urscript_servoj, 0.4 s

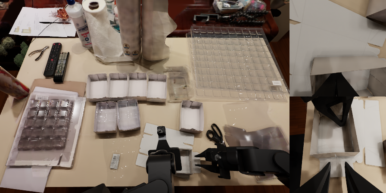R joints -34 43 58 -89 -41 45 30, 361 -119 31, 6 70 -72, 99 -10 -1, 26. L joints 32 -11 -66 98 49 69 -65, 383 -11 15, 26 -24 -93, 1 -97 25, 0. Camera 319 79 635, 45 -1 -90, -1 -100 1
servoj([-0.5900, 0.7566, 1.0192, -1.5509, -0.7201, 0.7866, 0.5154]) # right
rq_move(189) # right
servoj([0.5541, -0.2002, -1.1502, 1.7120, 0.8475, 1.2020, -1.1332]) # left
rq_move(255) # left

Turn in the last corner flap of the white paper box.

servoj([-0.5165, 0.8163, 0.9822, -1.7515, -0.9112, 0.4331, 0.7839]) # right
rq_move(149) # right
servoj([0.5534, -0.2026, -1.1589, 1.7019, 0.8523, 1.2012, -1.1438]) # left
